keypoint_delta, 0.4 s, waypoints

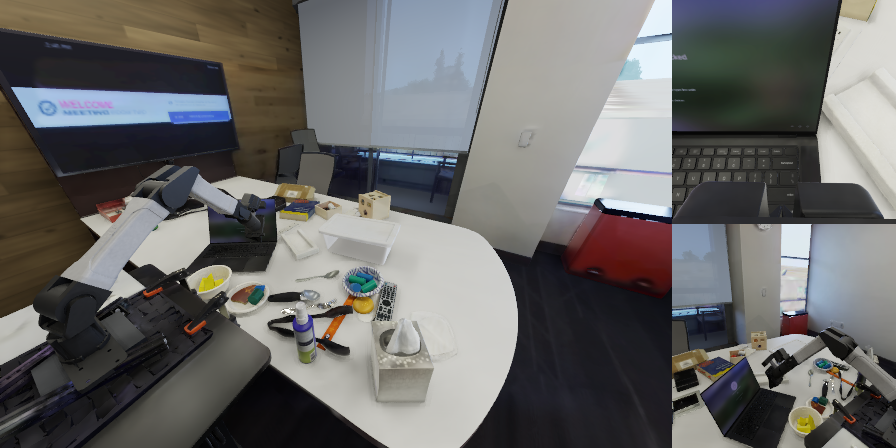R -360 516 845, -1 73 69, 100 1 0, 0. Camera 593, -1 46 89, 100 3 0

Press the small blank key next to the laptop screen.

R505509526503498501503498501
